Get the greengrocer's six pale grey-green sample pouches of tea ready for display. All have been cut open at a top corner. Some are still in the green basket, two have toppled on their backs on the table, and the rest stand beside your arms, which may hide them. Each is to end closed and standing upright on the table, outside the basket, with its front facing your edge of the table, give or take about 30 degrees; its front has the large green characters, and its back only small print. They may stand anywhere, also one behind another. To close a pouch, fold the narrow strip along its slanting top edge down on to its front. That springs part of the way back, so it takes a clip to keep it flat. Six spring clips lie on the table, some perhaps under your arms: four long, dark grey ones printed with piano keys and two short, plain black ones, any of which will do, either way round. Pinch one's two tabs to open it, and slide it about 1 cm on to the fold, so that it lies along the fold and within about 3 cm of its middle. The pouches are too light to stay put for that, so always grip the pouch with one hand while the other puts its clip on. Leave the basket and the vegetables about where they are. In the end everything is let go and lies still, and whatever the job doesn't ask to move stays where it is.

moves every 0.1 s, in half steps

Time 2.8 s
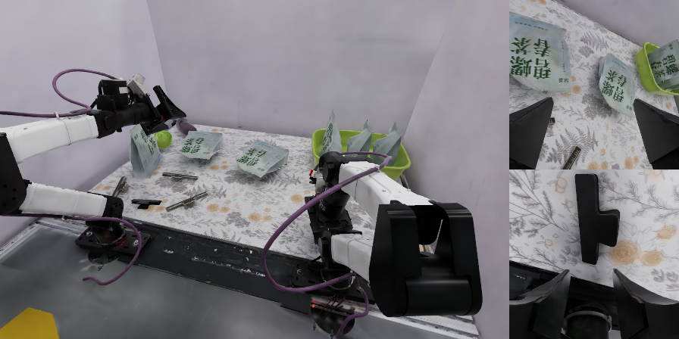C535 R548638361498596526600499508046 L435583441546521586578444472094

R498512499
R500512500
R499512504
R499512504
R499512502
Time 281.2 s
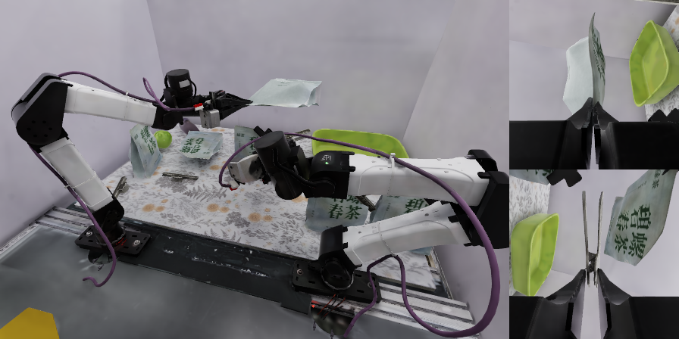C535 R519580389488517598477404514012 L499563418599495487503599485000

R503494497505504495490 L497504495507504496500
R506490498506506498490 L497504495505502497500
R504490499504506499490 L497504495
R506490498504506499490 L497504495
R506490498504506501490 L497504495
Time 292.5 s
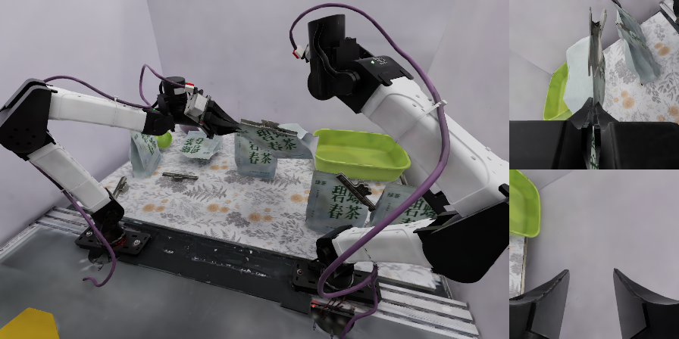C535 R568539388563508577539411478048 L493576402596502472476559423000

R547484496490496484500 L422594485375488553500
R531496500486492485500 L423580483380486548500
R516502504489492488500 L451568478410488536500
R506506509492494492500 L479560476437490527500
R501508510495494495500 L508556475465496517500
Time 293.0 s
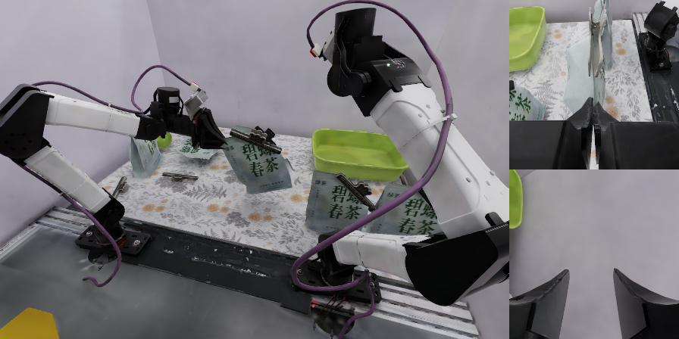C535 R576536385565507576534408479048 L484587402597509478477508403000

R498508509495494497500 L522558482483496515500
R496508509497494497500 L526556481489500513500
R494508510497494497500 L521548484492500510500
R494508508498494499500 L510532489496500507500
R494510510498494499500 L504524491
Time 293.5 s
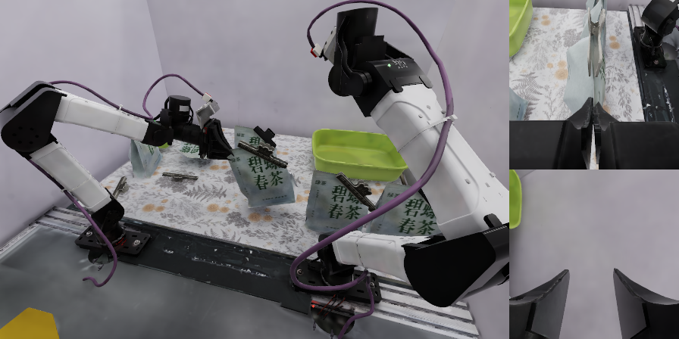C535 R576536385565507576533408480048 L488595399596514476476499403001

R496510509498494499500 L500516492
R496510507 L498516494
R499504504 L497514495
L497514495
L497514495
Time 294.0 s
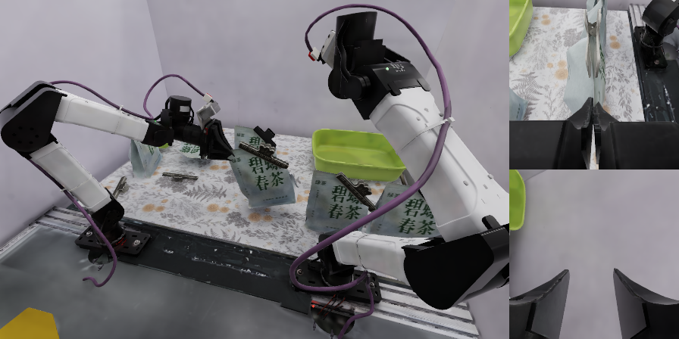C535 R575537387563507578533407482048 L489595399596515477477499403001

L496514493
L497512495
L499508496
hold
hold
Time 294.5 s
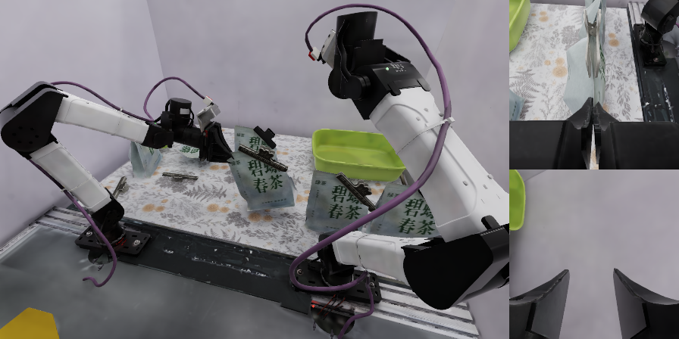C535 R575537387563507578533407482048 L488597398596515476477498403001

hold
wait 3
L501510498498500509500
L503520497498498517500
L513522495500498525500
L521514494504496530500
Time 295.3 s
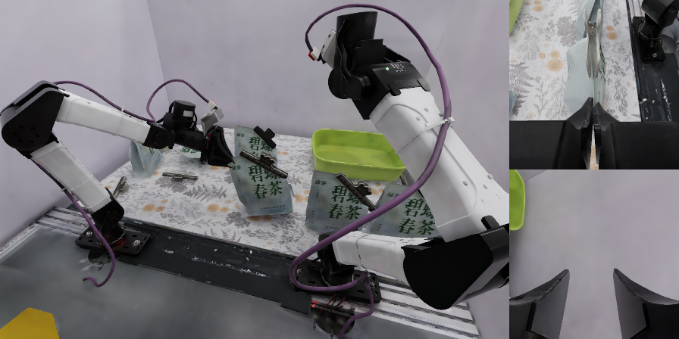C535 R575537387563507578533407482048 L489600396595522476477494403001

L532498496510498530500
L536492497513498532500
L536496497512500530500
L534502497512500530500
L530506494509500527500
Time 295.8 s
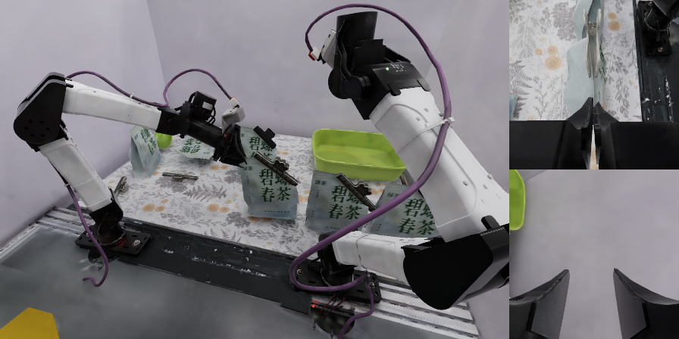C535 R575537387563507578533407482048 L498599394590538476476497403001

L528502495510500522500
L522496496508500516500
L520490497507502511500
L515486500506502507500
L511484501
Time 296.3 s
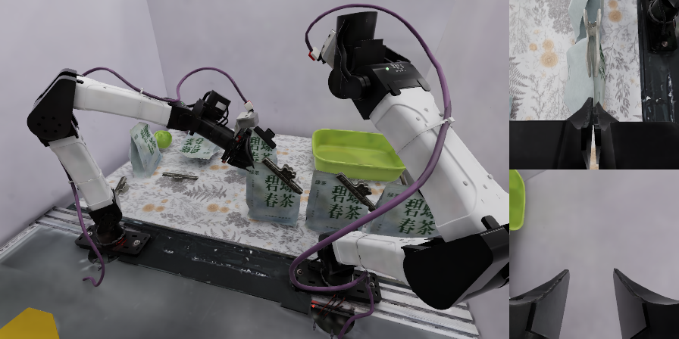C535 R575537387563507578533407482048 L502602392585547477475497403001

L507482502
L503480503
L503480503
L502480501
L503480503
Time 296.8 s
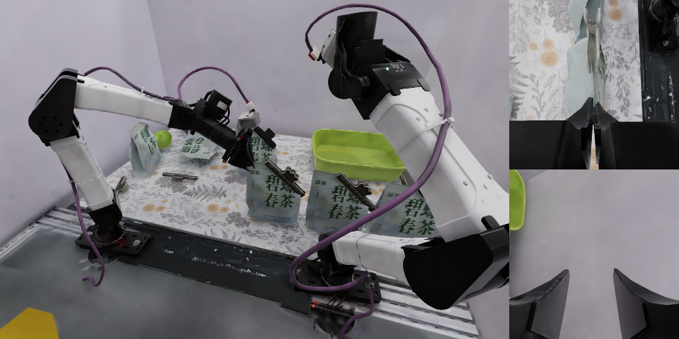C535 R575537387563507578533407482048 L503602392585547477475497403001

L502482501
L502488501
L500494500
hold
hold
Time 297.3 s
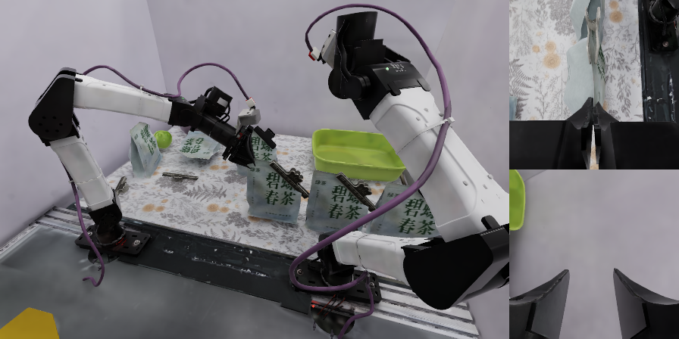C535 R575537387563507578533407482048 L503600393585548477475499403001

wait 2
L502500499
L502500501501500496500
L502504501
L502508501
L502512499
L502516499
L500518500
L499522498498500501500
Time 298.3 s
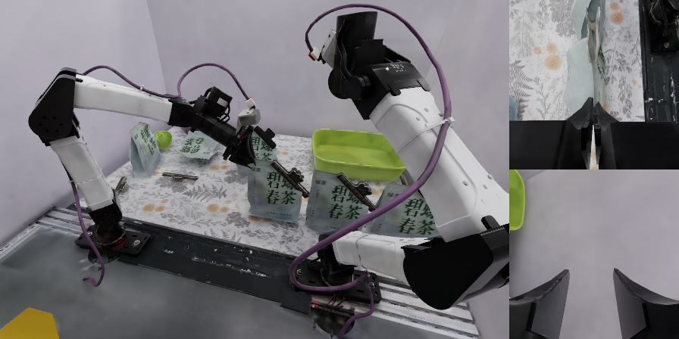C535 R575537386563507578533407482048 L503599393586547478475500403001

L498522499
L498522499
L498522499
L497520497
L498520499
L498520499
L497518497
L499512498
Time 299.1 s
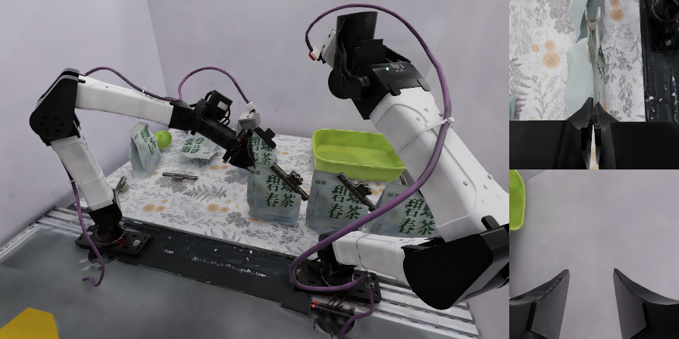C535 R575537386563507577533407482048 L503602393585547477475499403001

hold
hold
L498504499
L498504499
L498504499
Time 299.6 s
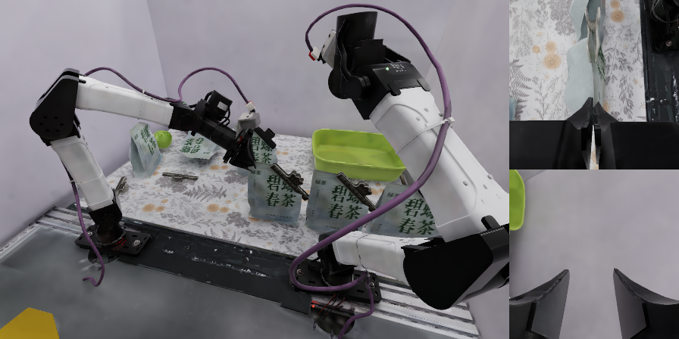C535 R575537386563507577533407482048 L503602393586546477475500403001

L498504499
L498504499
L498502499
L498502499
L498502499
L498502499
L497502497
L497502497
L498502499
L498502499
L498502499
L497502497
L498502499
hold
L498502499498500501514
L498502499498500501508
L498500499500500500518
L499500498501500502510
L498500499501500502532
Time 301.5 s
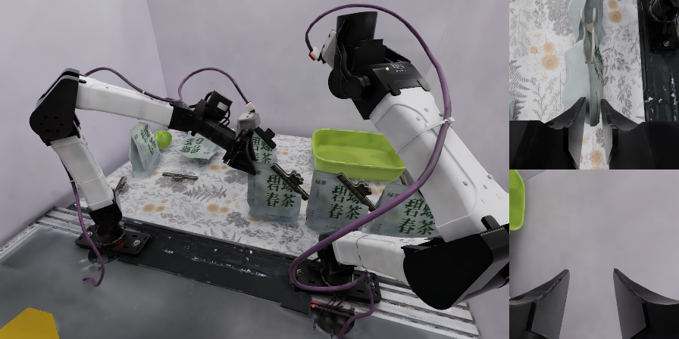C535 R575537386563507577533407482048 L503602392586546476474499403019

L498500501501500502524
L488498501501500502517
L480496503501502502500
L466490505
L454484506501502502500
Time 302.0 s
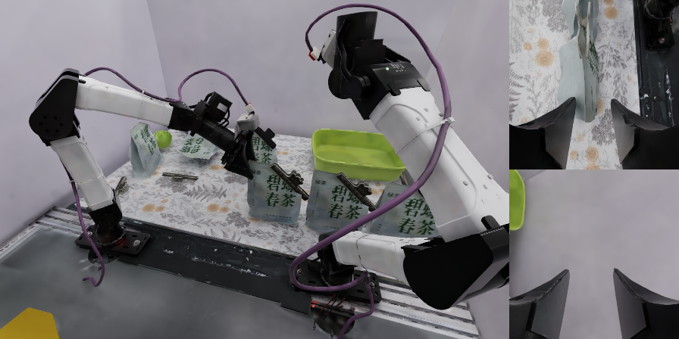C535 R575537386563507577533407482048 L501603391584547474473496404042

L437476512505504503500
L429472512507506502500
L407482549515500510500
L389492583524494519500
L386518623534486528500
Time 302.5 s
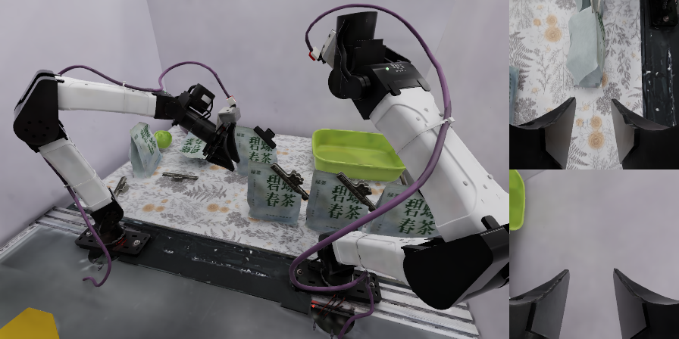C535 R575537386563507577533407482048 L488600398583551477476497403042

L394532646540484535500
L393546644542488541500
L387562643537490548500
L367566630531494554500
L356560621527498557500
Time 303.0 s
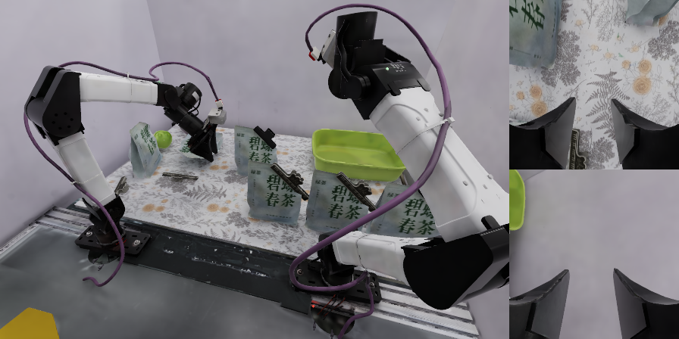C535 R575537386563507577533407482048 L467610426569572498487509401042

L343550603523504558500
L334548591518510559500
L322546571509514560500
L315542561503518559500
L314544549496520555500
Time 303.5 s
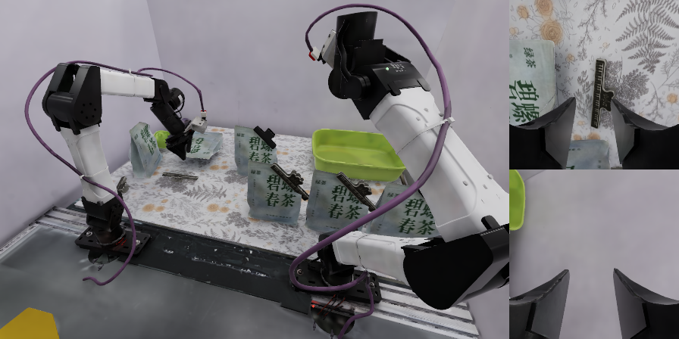C535 R575537386563507577533407482048 L438620442545589502485510402042

L317544542492520550500
L359560531494516539500
L400572522493512529500
L453568504494510518500
L483566492495506512500
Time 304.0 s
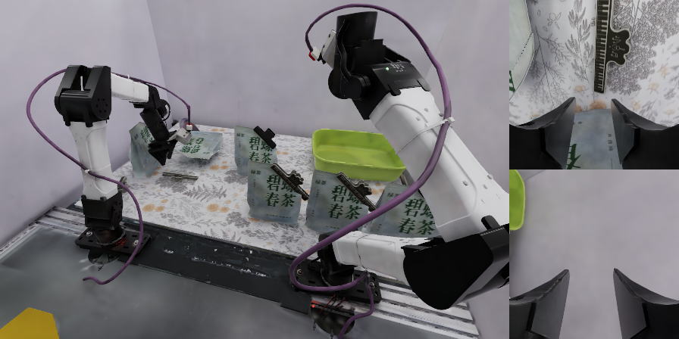C535 R575537386563507577533407482048 L418632448531595496481502402042

L490548486494506510500
L490530486496506509500
L490516492498504509500
L489512490498504509500
L490508492498504509500
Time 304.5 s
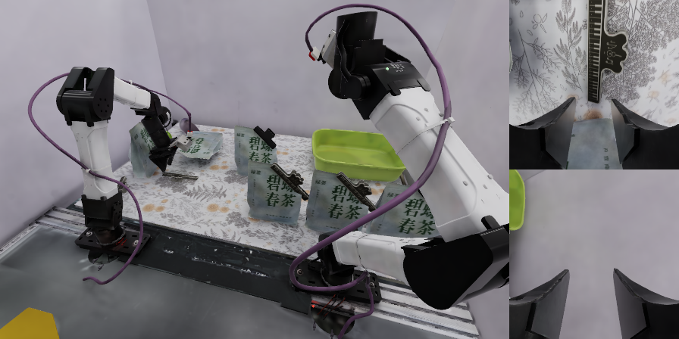C535 R575537386563507577533407482048 L418637447531595495481501402042

L490504494498504509500
L490504494498504509500
L490504492496504509500
L492504492496504507500
L494502493497504505500
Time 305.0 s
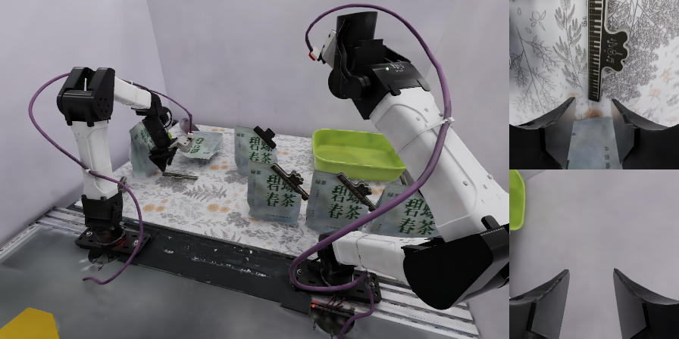C535 R575537386563507577533407482048 L417637447528596495480501402042

L497502495
L497500495
L498500494
L501500496
hold
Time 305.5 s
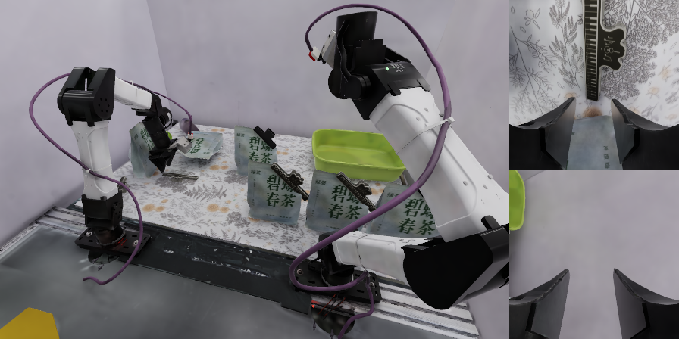C535 R575537386563507577533407482048 L417637446527596494479500402042

hold
hold
hold
L501498504
L501498504
L501498504
L501498504
L501498504
L501498504
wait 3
L503504503
L503510503
L503512503
L505516505
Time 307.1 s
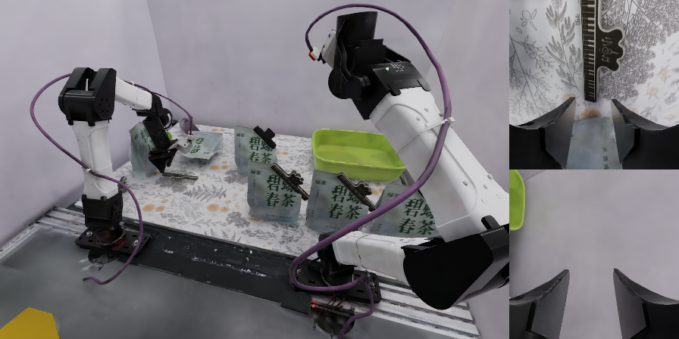C535 R575537386563507577533407482048 L416638446527596493479499402042

L505518505502502499500
L505516505
L505518503
L504520501
L504524499
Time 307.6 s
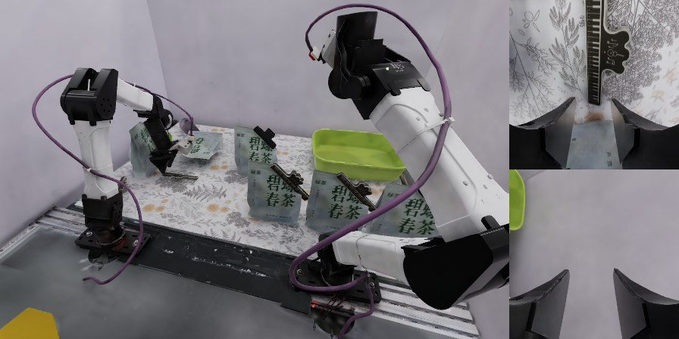C535 R575537386563507577533407482048 L417639447527596494478500402042

L503528497
L502530493
L502530491
L502528491
L502528493
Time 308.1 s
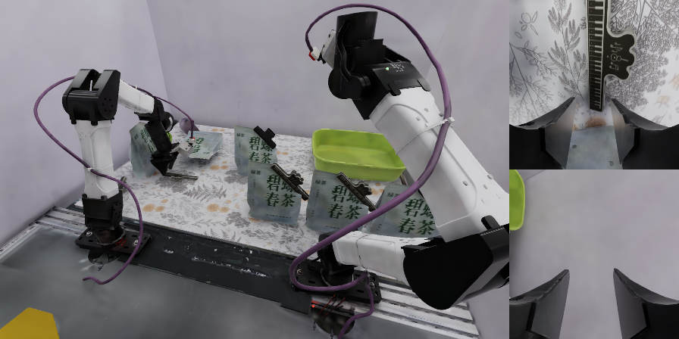C535 R575537386563507577533407482048 L417642447527596494478500402042

L502528493
L502530491
L502530491
L502528491
L502528491
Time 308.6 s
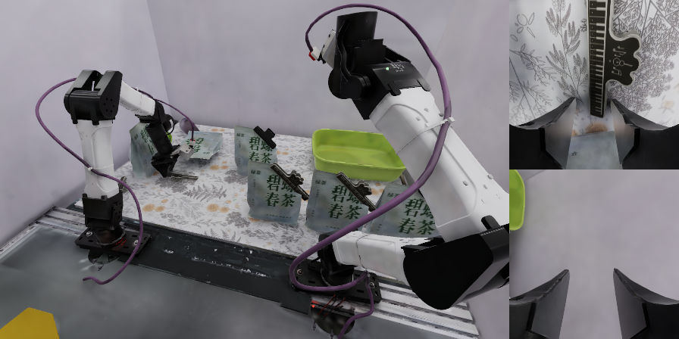C535 R575537386563507577533407482048 L417644447527596494478500402042

L501532489
L500500500500500500500
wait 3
L501500502502500499460
L501502502502500499460
L501502502502500499470
L501502502500500500481
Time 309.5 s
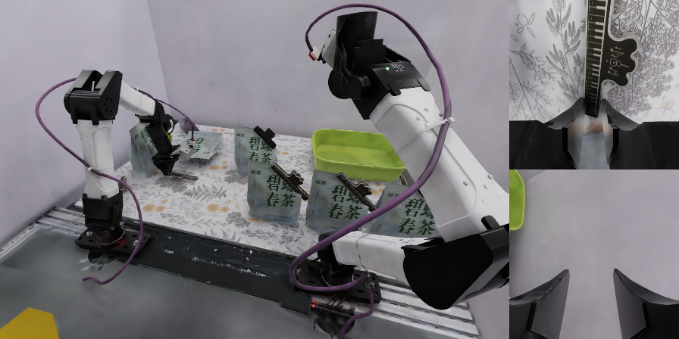C535 R575537386563507577533407482048 L417644448527596494478500402019

L501502502500500500481
L501502502500500500481
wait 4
L500494492496500501490
L498486484494500502490
R483504521493496498508 L505460480491494496490
R468506542488490495508 L512434476488488493490
R427516583477478490506 L555398459482468472490
R392528617469468485500 L597370435477446452490
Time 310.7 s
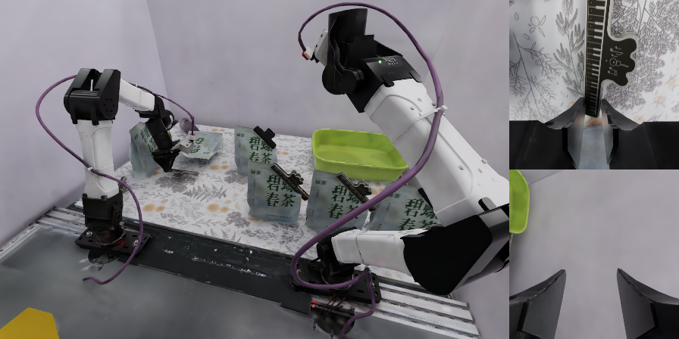C535 R573537390561509579533407485056 L418640448529595492481498402019

R362540627464462481500 L625356407470438440490
R352546622463462479500 L637352394464438435490
R348548600467464478500 L617376393460450442490
R348546583472466479500 L592406395458460449490
R343546564475466477500 L563438409461472463490
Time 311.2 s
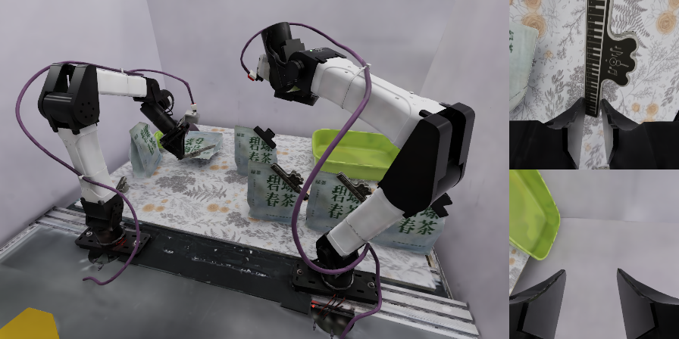C535 R540548417539524589519403518056 L439616435561579495508488401019

R337554555475466476500 L544454424468480473490
R333566542474466474500 L529466445476486481490
R334572531476466471500 L518474458484492488490
R335576516478466471500 L510482466487494491490
R336578506480466470500 L506486469490496492490
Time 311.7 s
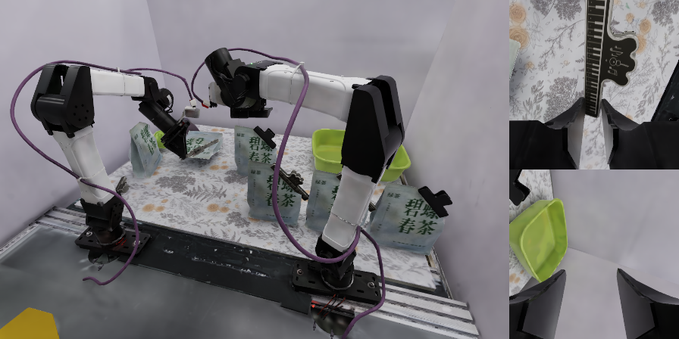C535 R507562425523534591498407536056 L443613430567574493512479403019

R334582492482466470500 L507488471492496494490
R336586481482468470500 L507488473492498494490
R341592467484468469500 L507488478495498495490
R344594458486468469500 L505490486
R354600447487468468500 L502498493
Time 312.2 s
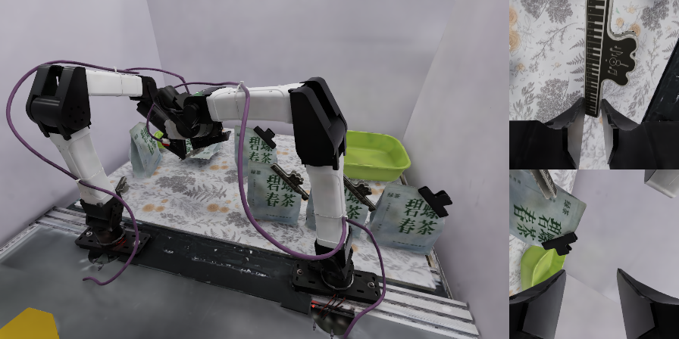C535 R475581421509542590474414543056 L444611426569572491513476404019

R358602440489466468500
R376594446492470471500
R390586452493472475500
R425562482498480484500
R453542508500488492500
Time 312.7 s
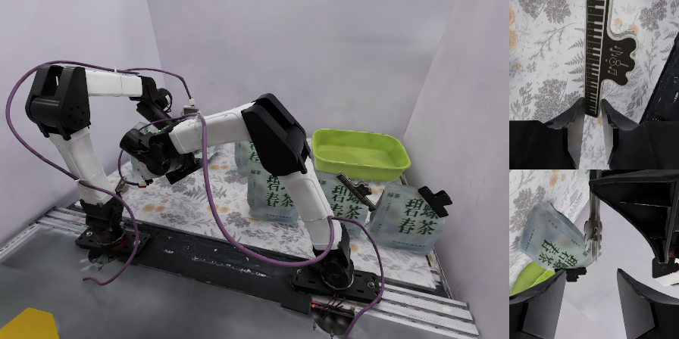C535 R454599413502547588453423542056 L444611426569572491513475404019

R477522516501494498500
R488514516
R495510512
R498510509
R497512505
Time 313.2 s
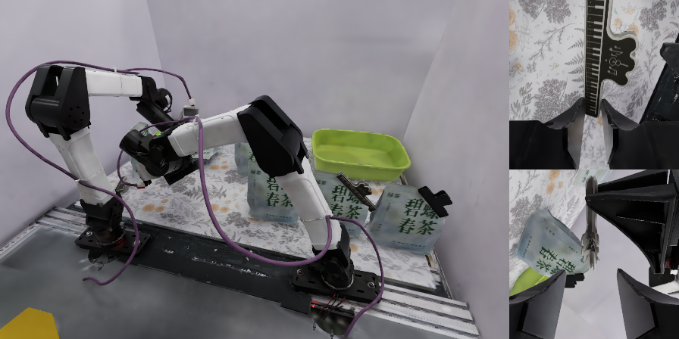C535 R452600415500546589453422540056 L444611426569572491513475404019

R498512501498498494500
R498514501497498495500
R500514500497498495500
R500512500
R500508500
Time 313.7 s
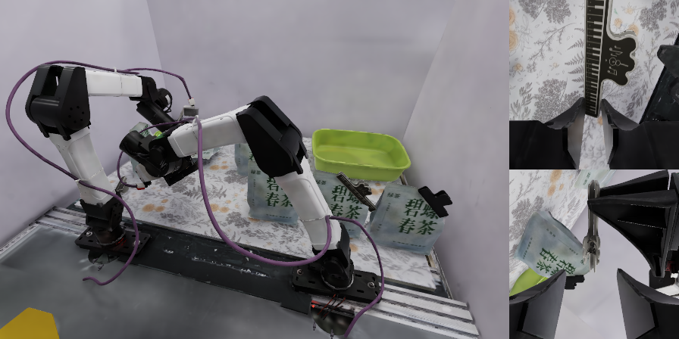C535 R452601415499547589452422541056 L444611426569572491513475404019

R502506499
R502504499
R502504499
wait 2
R505502503 L501500498496498499490
R506502507 L504496493493498498490
R507504513497500497500 L507494486489496497490
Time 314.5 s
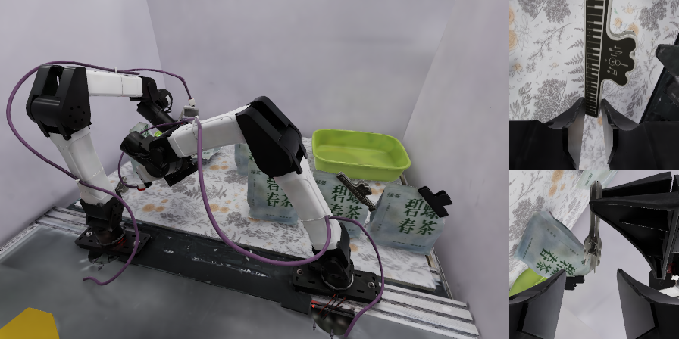C535 R452602415500547588451423541056 L444611426569572491513475404019

R510504516 L510490483486496495490
R511504518 L511488480486494493490
R511504518498500499500 L513486478485494491490
R508504516498500499492 L512486482485494491490
R507504513498500501492 L512486482488496493490
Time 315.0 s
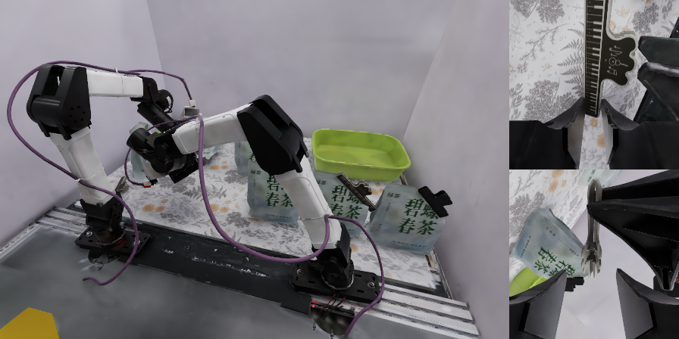C535 R455602419502549587450425543055 L445611424570571488515470406019

R504502509500500500494 L510488485490498494490
R502502506 L510488489492498494490
R501500502 L508490492495498495490
L507490494497498495490
L505490495497498495490
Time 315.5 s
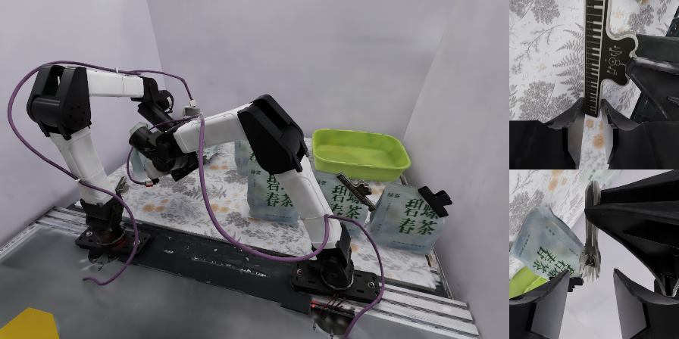C535 R455602420502549587449426543048 L446610423570570487515467407019

L505490495497498495490
L505492497
L503492497
L501494498
R498496501 L500496500
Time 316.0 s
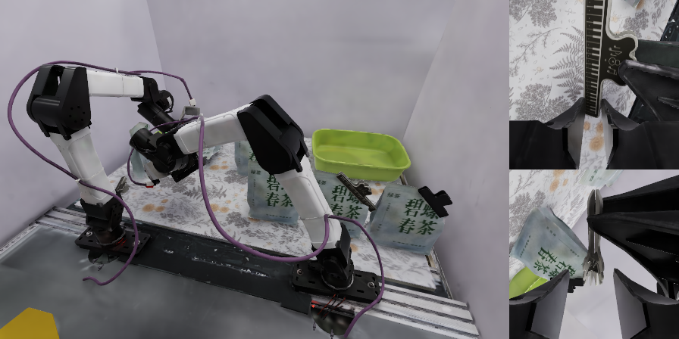C535 R455603420502549587449426543048 L447610422572568486515465408019

R498494501
R498496501
R500496500
R499496498
R500496500
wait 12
R500498500500502500460
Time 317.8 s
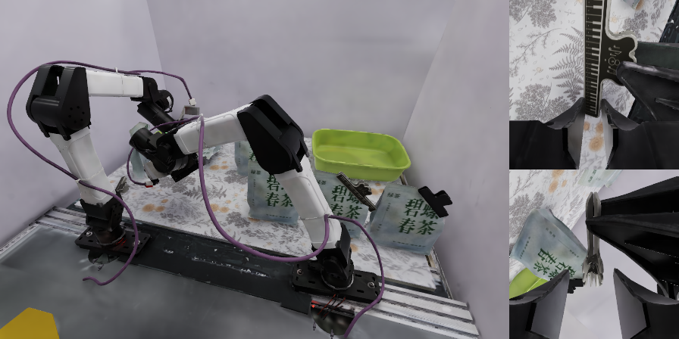C535 R455603420502549587450425543043 L447609422572568486515465408019

R500496500501502502460
R499498498500502500463
R499498498501502502486 L501500502502500499480
R499498498501502502489 L501500502500500500483
R499498498501502502489 L501500502500500500483
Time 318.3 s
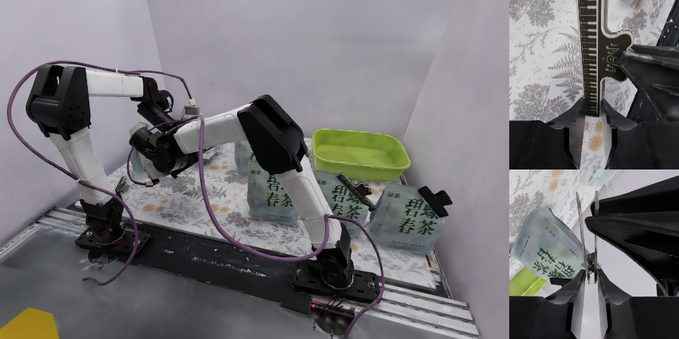C535 R455603420502549587449426543012 L446609422572568485515465408018

R499498498501502502489 L501500502500500500483
L498500501500500500519
L498500501501500502519
L493498496499502502518
L489496490499504502500
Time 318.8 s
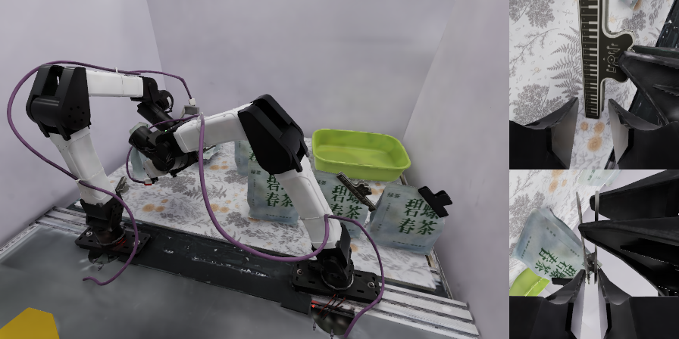C535 R455602420502549587451425544012 L447609422572568485515464408035

L475482490499506502500
L461468494499506502500
L453456504
L451458509500502500500
L459472509497500503500
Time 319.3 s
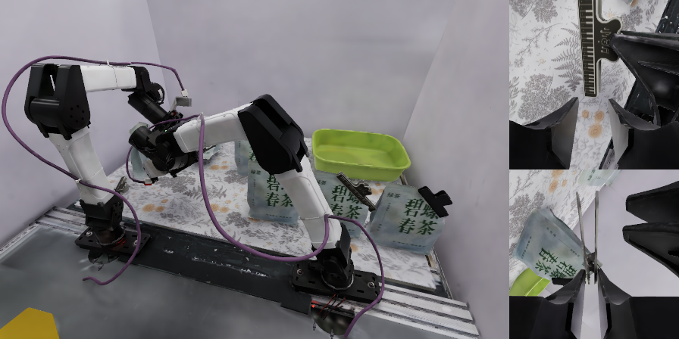C535 R455602420502549587452424544012 L442602422572568486514466407035

L465488509495496505500
L455496516494476516512
L440496524494456526512
L404480536499420535509
L377460545505392542500
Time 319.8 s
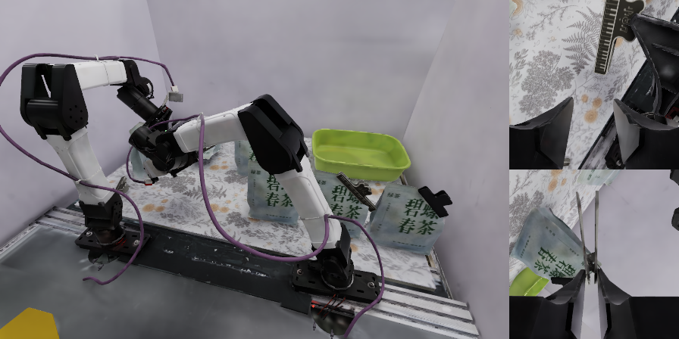C535 R455602420502549587451425544012 L434600425568573495531465412047

R501504502 L362446549515374540500
R500504500 L357448548517368535500
R500504500 L355462555518366530500
R500504500 L351476562519366526500
R500504500 L363500569517384525500
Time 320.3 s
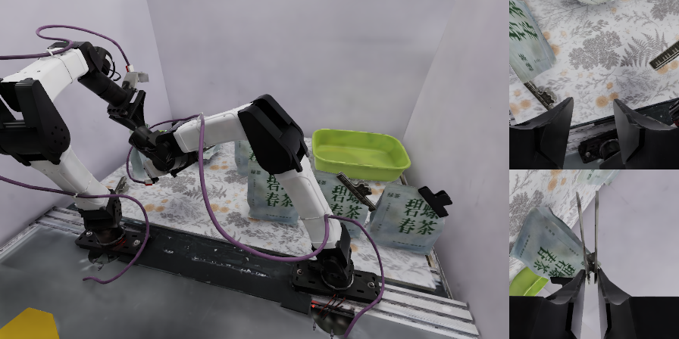C535 R455602420503549587451425544012 L408586431533580550591487460047

R500504500 L375516574515400525500
R500504500 L403524565511426520500
R500504500 L421526554508444516500
L444520539507462513500
L459518532504474509500
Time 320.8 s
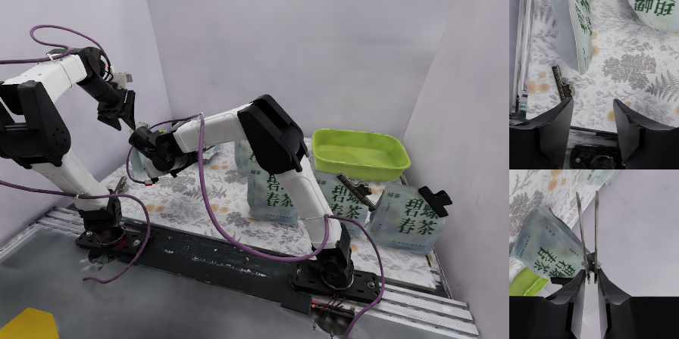C535 R455602420503549587451425544012 L397589437508580560600495492047

L469514525504482507500
L475512523504486507500
L476512521502488506500
L478512520502490506500
L478512520502490506500
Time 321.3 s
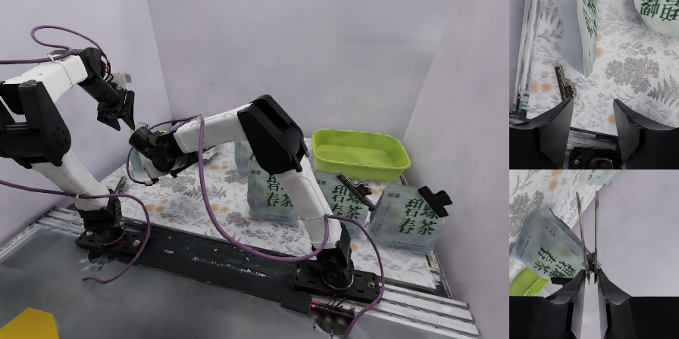C535 R455603420503549587451425544012 L395590439505580560600497497047

L480510518502492506500
L485506512503494503500
L491500506
hold
hold
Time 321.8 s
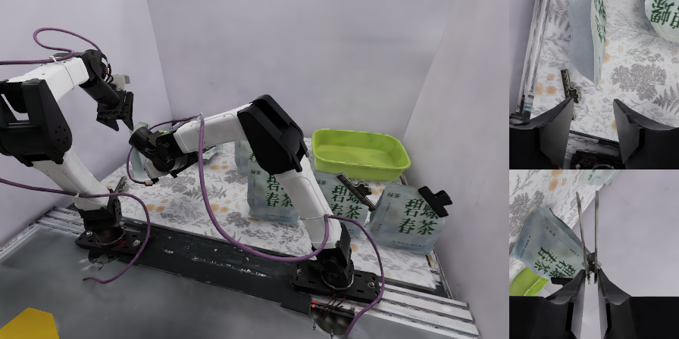C535 R455603420503549587450425544012 L393591441501579561600499500047

L503498497
L503500497
L503500497
L503500497
L503498497
L503498497
L503498497
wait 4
L500508516502502501500
L501512535507502502500
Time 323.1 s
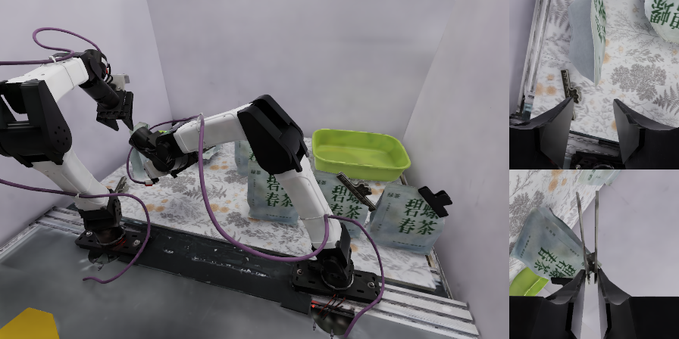C535 R455603420503549587450425544012 L393591441501579562600499500047

L501530549507502502500
L500544562
L502550555502500501500
L501546545500500500500
L500530533
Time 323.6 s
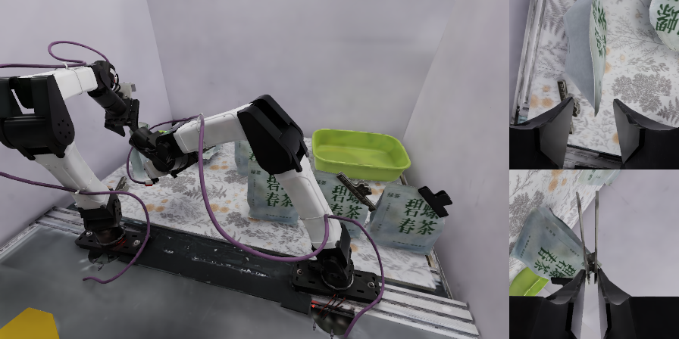C535 R455603420503549587450425544012 L393600447502579561600498500047

L500518525502500501500
L500512516
L501510512501500502500
L501508510
L503508510
